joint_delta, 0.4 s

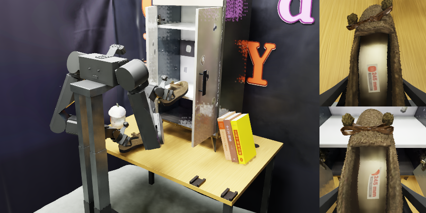R joints -14 6 38 -120 16 -36 73, 421 -89 368, 90 -1 -44, -1 -100 0, 76. L joints -19 -13 -53 101 6 55 -27, 205 77 74, 71 2 -71, 2 -100 -1, 70. Camera -984 -1206 952, 72 61 -34, 65 -76 0

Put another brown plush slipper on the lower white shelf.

R421485454558442539526459 L497541461462461503485460
